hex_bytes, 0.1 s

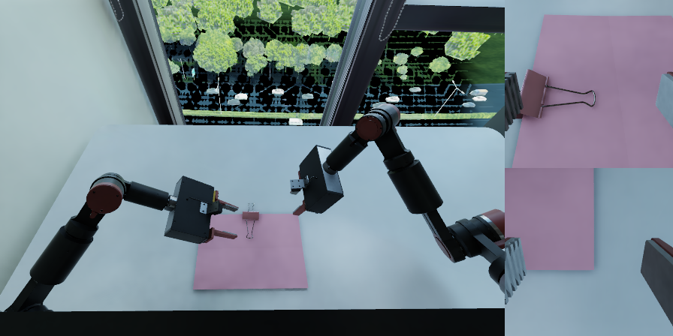R 126 587 337, -34 94 -1, 0 1 100, 59. L -50 582 274, 82 57 0, 0 0 -100, 70. Base. Head 0 52. Camera 684, 0 79 61, 100 -1 0

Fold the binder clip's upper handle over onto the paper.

done
